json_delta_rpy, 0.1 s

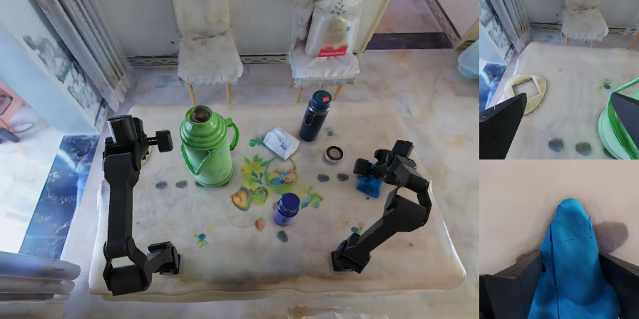R 327 -492 20, 32 -12 -94, -35 -94 0, 51. L 352 354 286, 75 13 -65, 14 -99 -3, 86. Camera -105 45 976, 47 1 -88, -1 -100 -1

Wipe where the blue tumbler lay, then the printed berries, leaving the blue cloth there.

{"right": {"position": {"x": 2.6, "y": 5.2, "z": 0.0}, "grip": 0.58}}
